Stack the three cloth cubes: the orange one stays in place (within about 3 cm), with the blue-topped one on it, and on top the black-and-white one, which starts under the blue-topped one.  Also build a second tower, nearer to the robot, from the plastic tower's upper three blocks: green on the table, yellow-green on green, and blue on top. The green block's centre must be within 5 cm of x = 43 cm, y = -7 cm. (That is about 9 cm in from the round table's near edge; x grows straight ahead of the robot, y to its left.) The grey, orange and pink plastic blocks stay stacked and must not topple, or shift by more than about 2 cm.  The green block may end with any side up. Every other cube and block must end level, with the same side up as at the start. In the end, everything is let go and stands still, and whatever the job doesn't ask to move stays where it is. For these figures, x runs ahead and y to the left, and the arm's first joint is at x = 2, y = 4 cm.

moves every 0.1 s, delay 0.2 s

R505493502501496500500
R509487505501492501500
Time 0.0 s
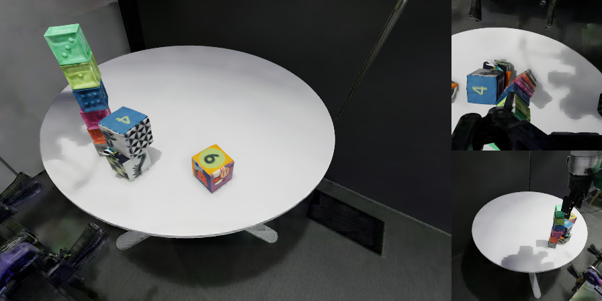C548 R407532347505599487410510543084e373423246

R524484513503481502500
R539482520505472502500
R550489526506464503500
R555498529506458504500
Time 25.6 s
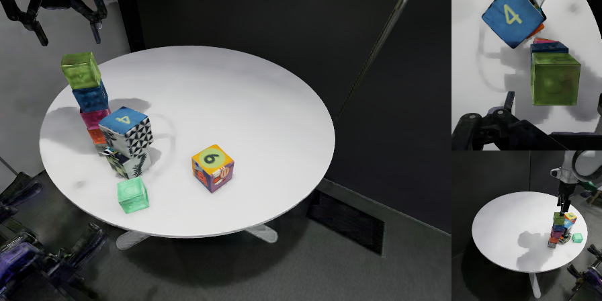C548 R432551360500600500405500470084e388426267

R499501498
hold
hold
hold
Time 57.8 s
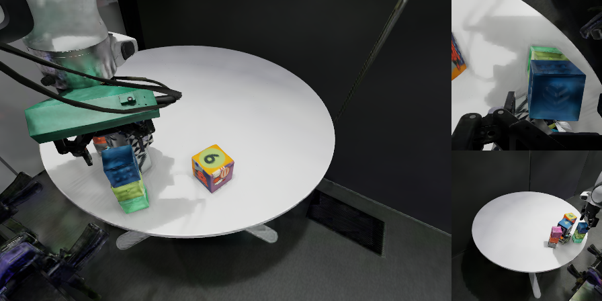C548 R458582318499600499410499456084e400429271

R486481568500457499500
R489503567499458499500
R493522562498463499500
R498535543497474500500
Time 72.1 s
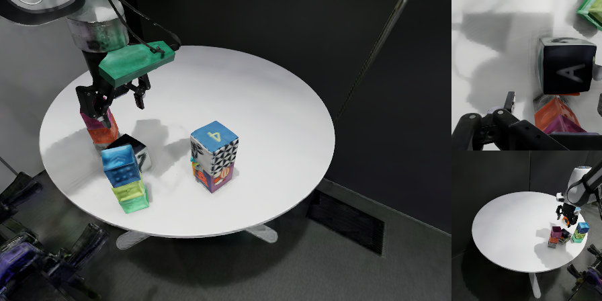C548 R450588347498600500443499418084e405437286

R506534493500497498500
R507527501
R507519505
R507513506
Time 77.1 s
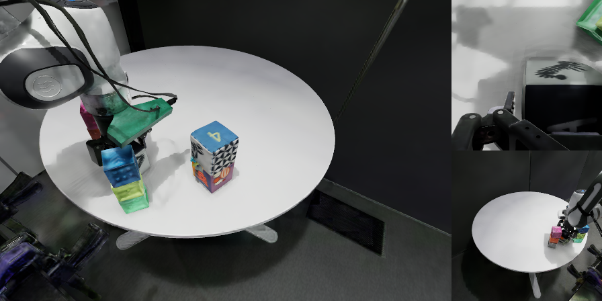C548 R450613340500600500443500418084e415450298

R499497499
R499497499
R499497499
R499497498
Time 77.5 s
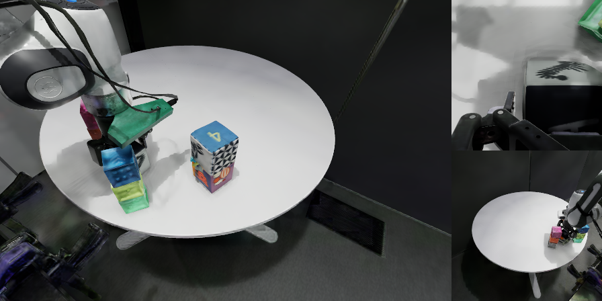C548 R450613341500600500443500418084e416451298

R499497498
R499497498
R499497498
R499497498
R499498498
R499498498
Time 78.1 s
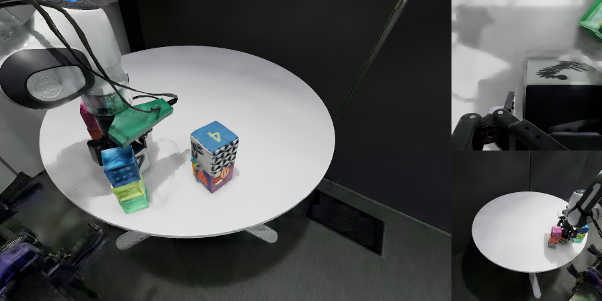C548 R450613341500600500443500418084e416451298

R499499497
R499499498
R499500498
hold
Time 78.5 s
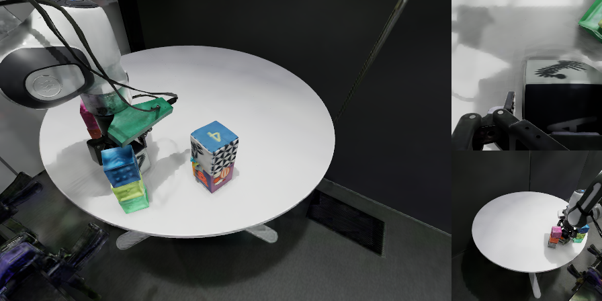C548 R450612341500600500443500418084e415450297

hold
hold
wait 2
R500500500500500501460
R500500500500500501460
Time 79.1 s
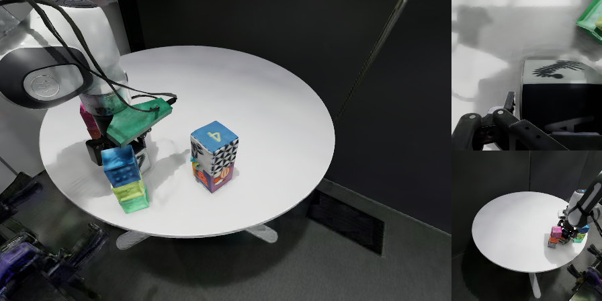C548 R450612340500600500443500418084e415450297

R500500500500500501460
R500500501500500500460
R499500501499500500460
R499500501499500500460
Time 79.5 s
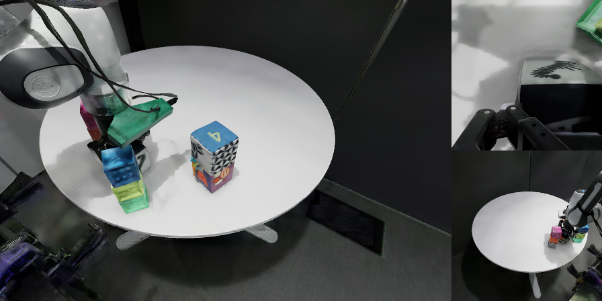C548 R450612340500600500443500418067e416450297

R497494499499500500460
R496488497
R497472498500501500490
R499457499500502500490
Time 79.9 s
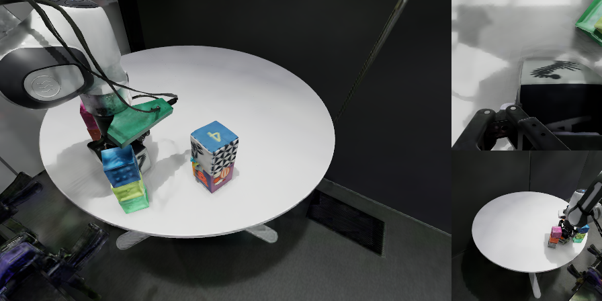C548 R450612340500600500443500418067e415449296

R506437502500504500490
R513422504500506500490
R526416505499508499490
R536415506499509499490
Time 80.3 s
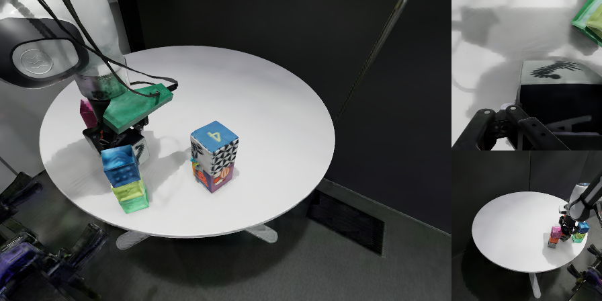C548 R451601341499600500443499418067e411443291

R550424506499509499490
R561433506499510499490
R573448502498510498490
R581459498498510498490
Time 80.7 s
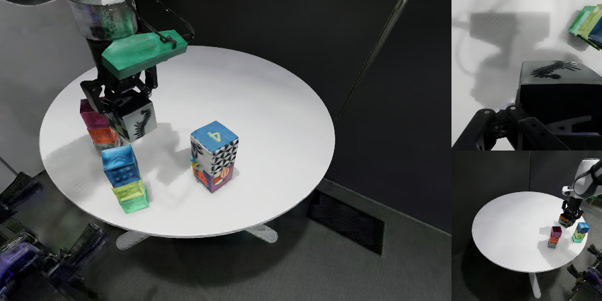C548 R460576344498600501437500423067e404433279

R587474490497509499490
R590485484497508499490
R584502481497506499490
R575516480497505499490
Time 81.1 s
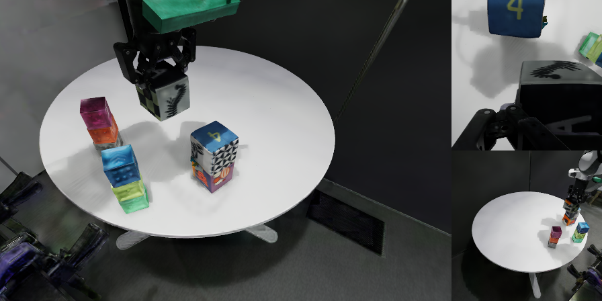C548 R481561342499600502429501429067e406432275

R555529487497503500490
R538535493498502500490
R524535501
R516532505
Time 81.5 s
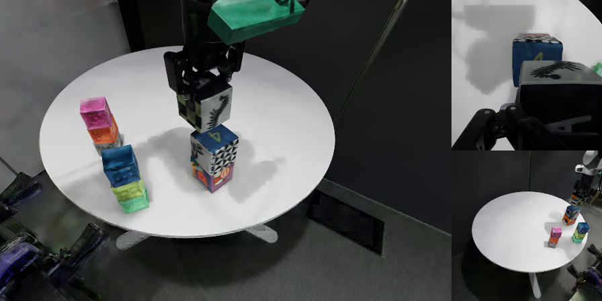C548 R500562334499600501426500433067e414436276

R514526507
R512521506
R512515507
R512511507
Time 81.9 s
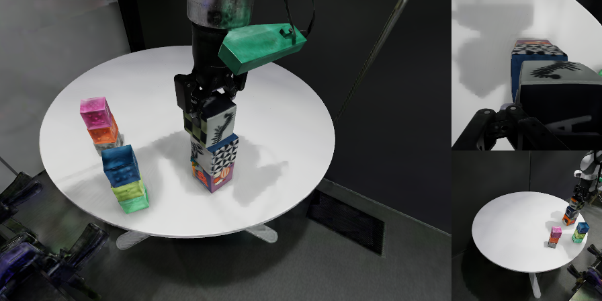C548 R501569332498600499425498434067e418440279

R512508507
R512507507
R512508507
R510508506
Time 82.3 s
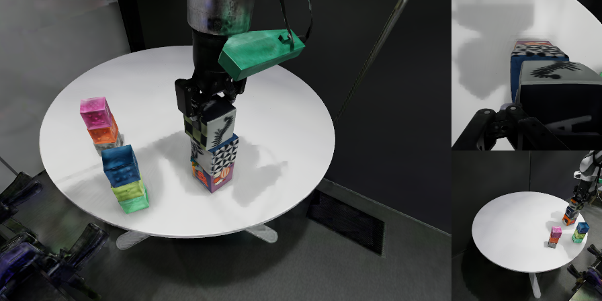C548 R502571333498600499425498434067e419441280

R507507504
R504504502
R502501501
hold
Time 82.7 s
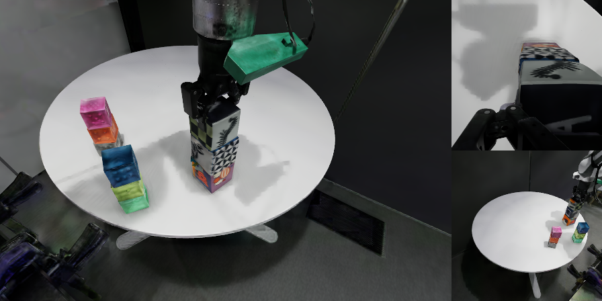C548 R504573334500600500425500434067e420442281

R499498499
R499498499
R498499498
R498499498
R498499498
R498499498
R498499498
R498499498
R498499498
R498499498
R498499498
R498499498
R498499499
R498499499
R499498499
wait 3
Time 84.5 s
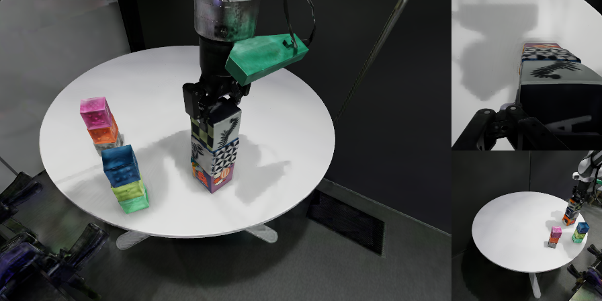C548 R504573334500600500425500434067e421442281

hold
hold
hold
R500500500500500500517
R500500500500500500517
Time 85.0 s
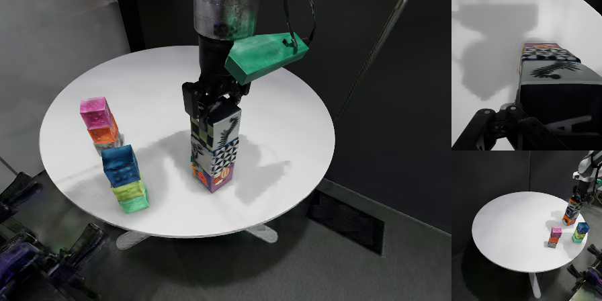C548 R504572334500600500425500434067e420442281

R500500500500500500517
R500499500500500500512
hold
hold
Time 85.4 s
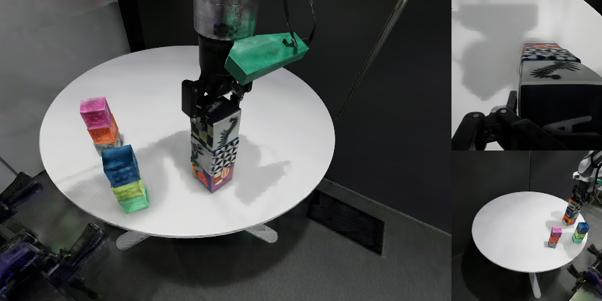C548 R504572334500600500425500434082e420442281

R498493499
R495487497
R495474497
R495464497
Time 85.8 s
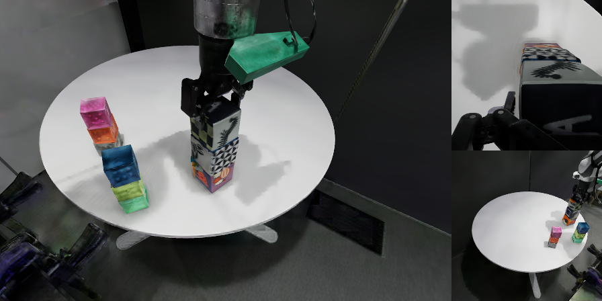C548 R504572334500600500425500434084e420442281

R496454497
R496449497
R497454497
R499461497
